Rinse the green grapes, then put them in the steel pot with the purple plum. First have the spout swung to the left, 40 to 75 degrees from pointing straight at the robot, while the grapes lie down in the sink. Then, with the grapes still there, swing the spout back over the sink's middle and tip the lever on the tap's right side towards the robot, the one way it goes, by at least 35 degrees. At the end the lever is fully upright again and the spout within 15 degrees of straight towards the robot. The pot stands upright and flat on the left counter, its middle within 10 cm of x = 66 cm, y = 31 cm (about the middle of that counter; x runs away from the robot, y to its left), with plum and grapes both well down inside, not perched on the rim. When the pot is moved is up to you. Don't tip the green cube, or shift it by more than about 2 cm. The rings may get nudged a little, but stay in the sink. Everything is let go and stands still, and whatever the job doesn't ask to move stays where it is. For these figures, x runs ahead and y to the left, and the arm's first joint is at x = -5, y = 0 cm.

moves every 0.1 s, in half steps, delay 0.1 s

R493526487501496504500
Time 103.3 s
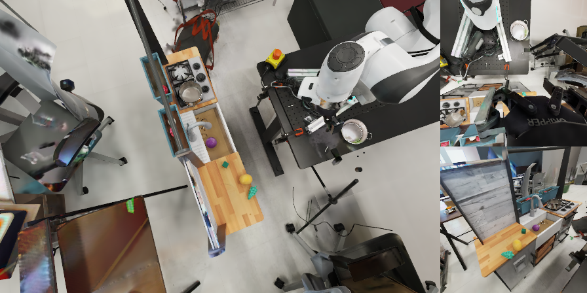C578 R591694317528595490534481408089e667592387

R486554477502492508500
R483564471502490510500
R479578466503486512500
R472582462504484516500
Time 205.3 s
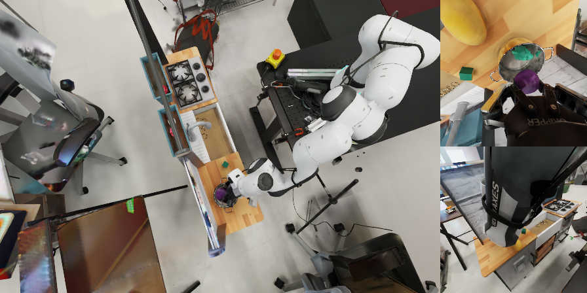C578 R501794252454587485485476404055e605672315

R497550497
R500546498
R501544498501500494490
R502542500501500494490
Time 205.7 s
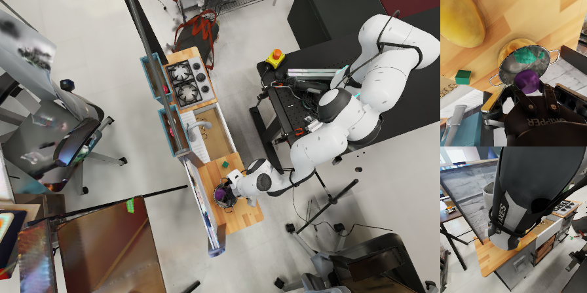C578 R500798251453587485485476404055e604677315

R500542500501500494490
R500542500501500494490
R500540500501500494490
R500534500502500493490
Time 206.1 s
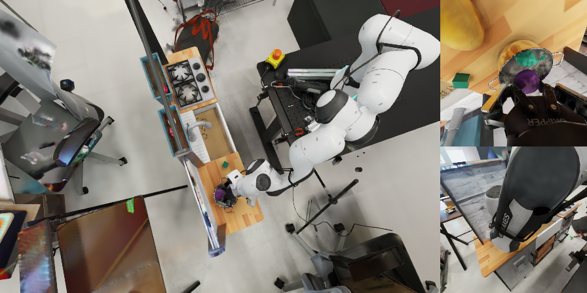C578 R500801251453587485485476404055e604680316

R502528501502500493490
R502524501502502493520
R502522501502502493520
R503522503502500493520
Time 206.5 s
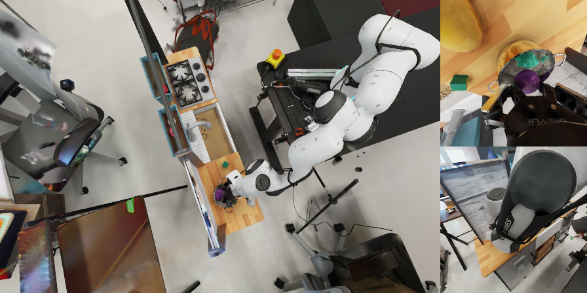C578 R500802251453587485485475404058e604682316

R505522503502500493513
R505520503
R502514501
R504508499
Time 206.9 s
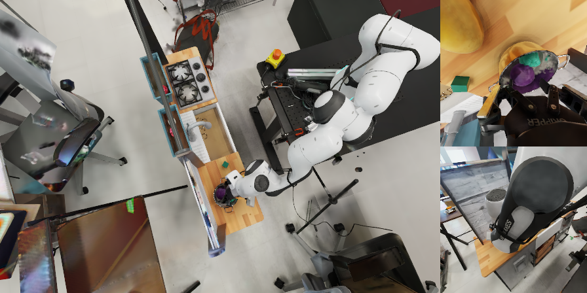C578 R500804252454588487484477404074e603684317

R503504497
R503500497
R503498497
hold
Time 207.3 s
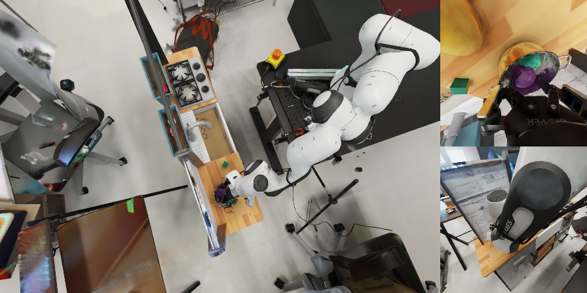C578 R500805251455588486483476404074e603685317

hold
hold
hold
hold
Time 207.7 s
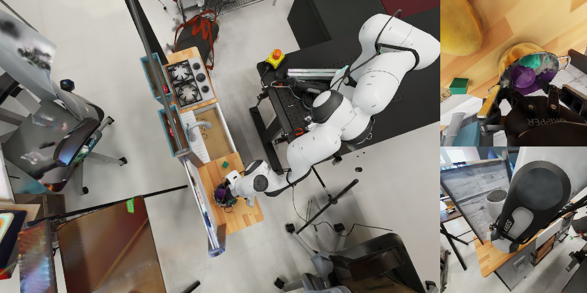C578 R500805251455588486484477404074e603685317

hold
hold
R497466503
R492434502498502500500
R495416505
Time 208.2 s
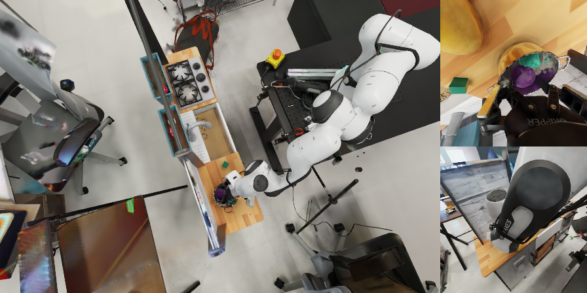C578 R500804251455588486485476404074e603684317

R500408510
R519408520501504498500
R536410528
R555412532
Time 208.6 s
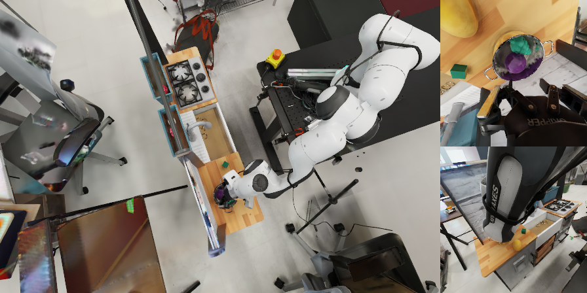C578 R497792250454588485484475405074e603674316

R567412531
R564432527
R554452526502500500500
R541470525
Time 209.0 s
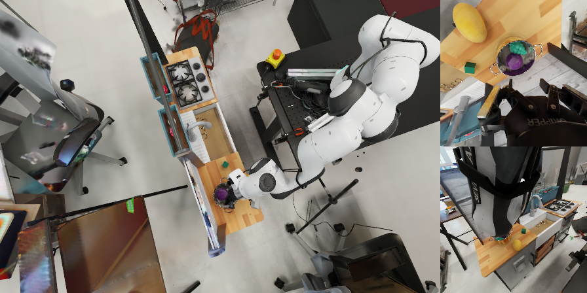C578 R503782250456589485483476404074e606661314

R525480525
R514486521
R507486519
R504486516
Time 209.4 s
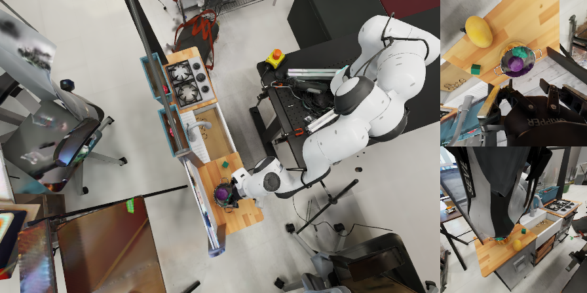C578 R507780252457589486484477404074e608657314

R503486514
R503484512
R503486512
R502490510
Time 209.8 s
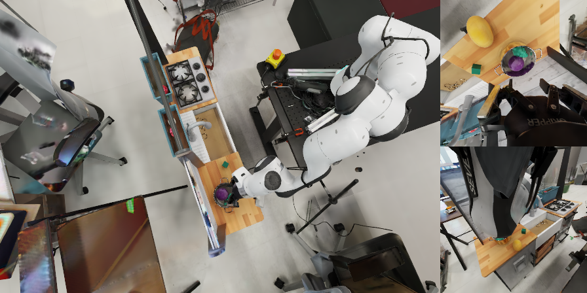C578 R507780252456589486484477404074e609656314

R500494508
R499498504
hold
hold
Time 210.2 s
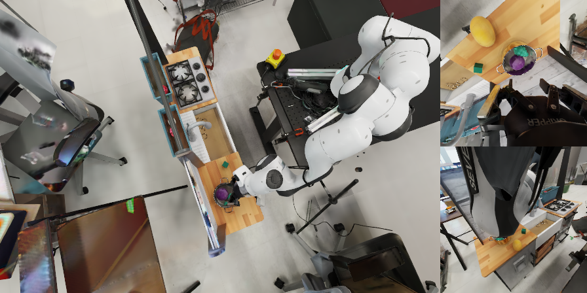C578 R508778254456589486484477404074e609654314

R497502497
R497502497
R497502497
R497502497
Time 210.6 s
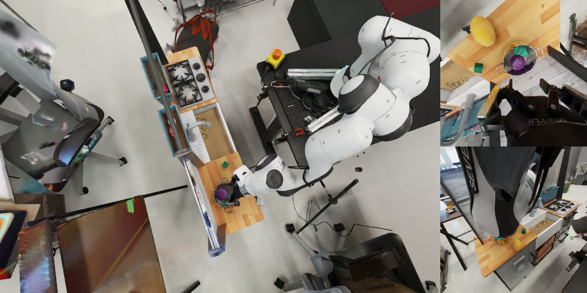C578 R508778254456589486484477404074e610654314

R497502497
R497502497
R497502497
R497502497
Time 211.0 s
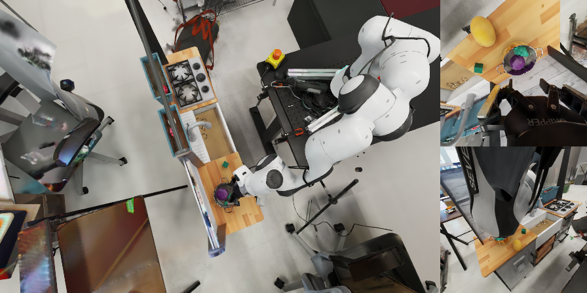C578 R508778254456589486484477404074e610654314

R497502497
R497502497
R497502497
R498502499
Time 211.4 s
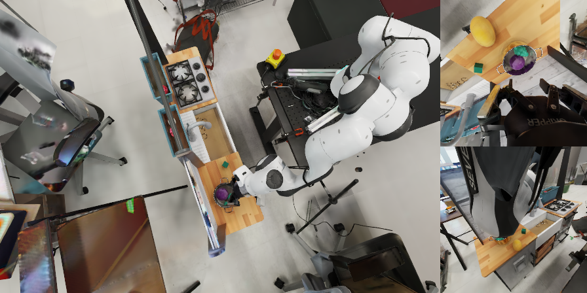C578 R508778254456588486484477404074e610654314

R498504499
R498504500
R498504500
R498504500
done
